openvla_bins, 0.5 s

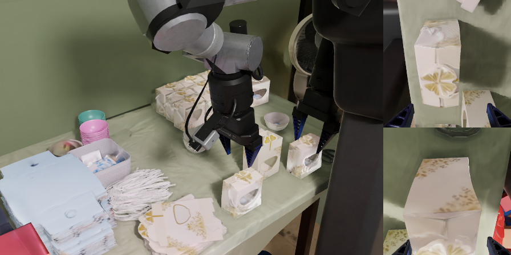R 314 46 1148, -15 91 40, 64 39 -67, 68. L 108 70 987, 11 81 58, -64 -39 66, 67. Camera 707, 0 -86 -51

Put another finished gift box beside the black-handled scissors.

148 67 124 104 113 152 167 128 128 128 128 128 128 168
